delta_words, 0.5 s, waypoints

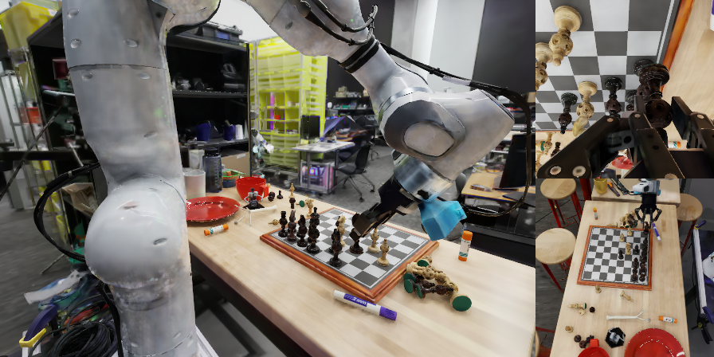R 206 276 547, -39 83 41, -76 -3 -65, 26. Camera 399, 0 26 97, 100 0 0

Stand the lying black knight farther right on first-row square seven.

R left 4 down 2 away 8 tipaway 3 close 26
